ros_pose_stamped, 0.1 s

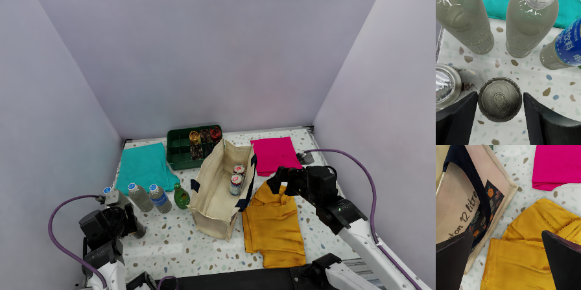R 300 -197 231, 83 29 -48, 14 -94 -32, 85. L 232 390 153, 76 14 -63, 18 -98 1, 56. Camera -42 51 901, 62 -4 -78, -9 -100 -2
right_pose: {position: {x: 0.2997, y: -0.1968, z: 0.2315}, orientation: {x: -0.859, y: 0.020, z: -0.480, w: 0.177}}
right_gripper: {position: 0.0852}
left_pose: {position: {x: 0.2316, y: 0.3899, z: 0.1529}, orientation: {x: -0.899, y: -0.083, z: -0.429, w: 0.036}}
left_gripper: {position: 0.0565}

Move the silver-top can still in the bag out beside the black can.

right_pose: {position: {x: 0.2997, y: -0.1968, z: 0.2315}, orientation: {x: -0.859, y: 0.020, z: -0.481, w: 0.176}}
left_pose: {position: {x: 0.2439, y: 0.3900, z: 0.1664}, orientation: {x: -0.882, y: -0.063, z: -0.466, w: 0.038}}
left_gripper: {position: 0.0158}
